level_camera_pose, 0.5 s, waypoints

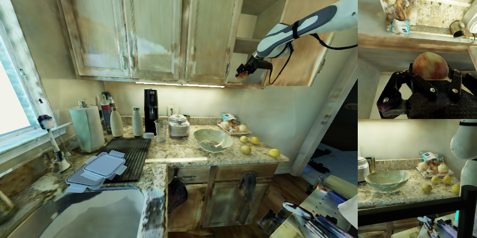R 515 -90 914, -14 73 67, -98 0 -21, 82. Camera 473, 2 33 95, 100 -5 0
R629478479486573567402500479082

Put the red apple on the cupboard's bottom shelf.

R628479495485573567402500479042
